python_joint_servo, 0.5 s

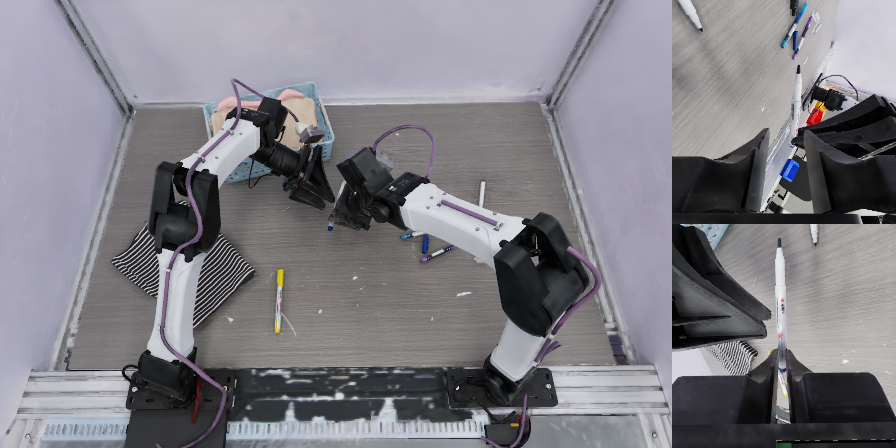R joints 41 100 73 -26 5 61, 322 4 127, 50 34 -79, -22 -83 -50, 9. L joints -18 135 113 -62 59 -7, 369 28 121, -22 -83 -52, -12 -51 85, 40. Camera -159 -9 949, 49 1 -87, 0 -100 -2
right.servo_j([0.717, 1.743, 1.269, -0.457, 0.082, 1.070])
right.gripper.move(0.009)
left.servo_j([-0.318, 2.356, 1.973, -1.091, 1.033, -0.125])
left.gripper.move(0.040)

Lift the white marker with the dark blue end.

right.servo_j([0.718, 1.749, 1.273, -0.468, 0.085, 1.077])
right.gripper.move(0.000)
left.servo_j([-0.318, 2.350, 1.982, -1.107, 1.047, -0.125])
left.gripper.move(0.041)
